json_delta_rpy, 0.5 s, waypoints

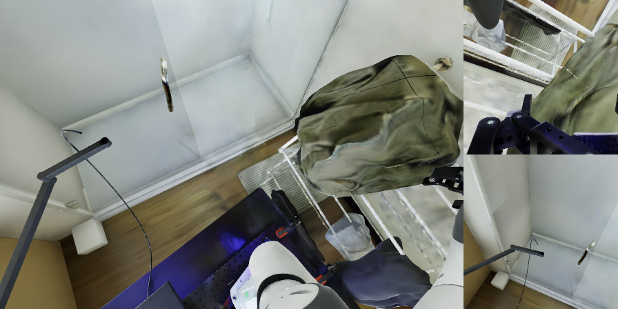R -48 -420 393, 25 -3 -97, 93 28 23, 89. Camera 154 63 1000, 29 -23 -93, -62 -78 0

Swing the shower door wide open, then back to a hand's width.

{"arm": {"position": {"x": 33.7, "y": 16.4, "z": 54.1}, "rotation": {"roll": -4.0, "pitch": -2.2, "yaw": 8.9}}}
